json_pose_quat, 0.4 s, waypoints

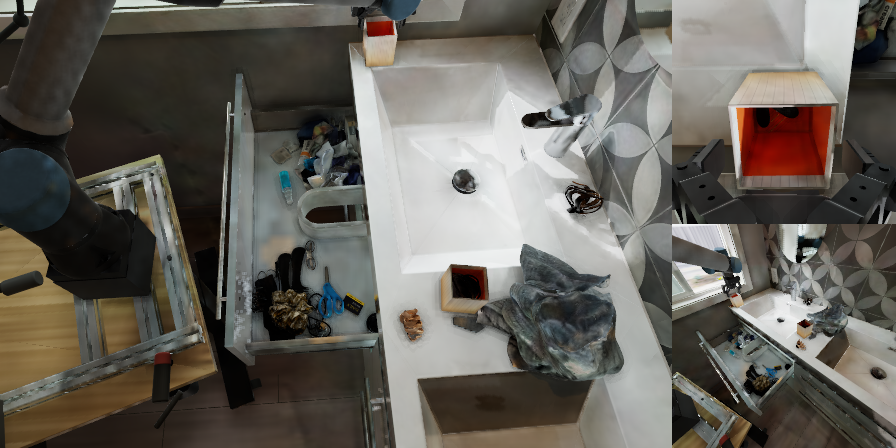R 626 497 93, -1 16 -99, -100 1 1, 85. Camera 453 -383 794, 4 45 -89, 100 -7 0
{"arm": {"position": [0.626, 0.497, 0.093], "rotation": [0.054, -0.703, 0.707, 0.059], "gripper": 0.085}}

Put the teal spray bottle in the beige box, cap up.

{"arm": {"position": [0.607, 0.474, 0.136], "rotation": [0.055, -0.706, 0.704, 0.048]}}
